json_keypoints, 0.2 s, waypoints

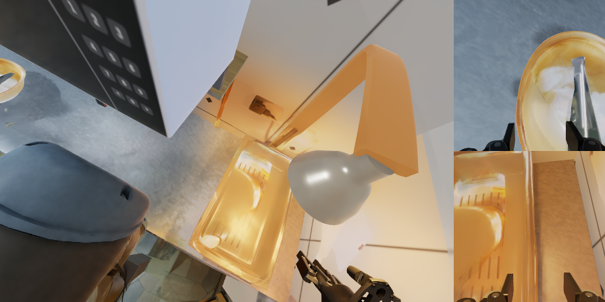R 304 -822 285, 60 9 -80, -1 -99 -11, 54. L 346 687 146, 31 -38 -87, 4 -91 41, 55. Camera 176 -459 772, 56 -1 -83, 39 -88 27
{"right": {"points": [232.6, -832.7, 380.8, 304.6, -785.6, 289.3, 303.9, -859.1, 280.8]}, "left": {"points": [309.3, 732.8, 250.7, 347.5, 652.7, 161.7, 344.5, 720.7, 130.7]}}

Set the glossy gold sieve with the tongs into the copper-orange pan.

{"right": {"points": [232.6, -832.8, 381.0, 304.6, -785.6, 289.5, 303.8, -859.3, 281.0]}, "left": {"points": [312.1, 736.5, 246.7, 347.1, 655.1, 157.7, 342.2, 721.9, 125.6]}}
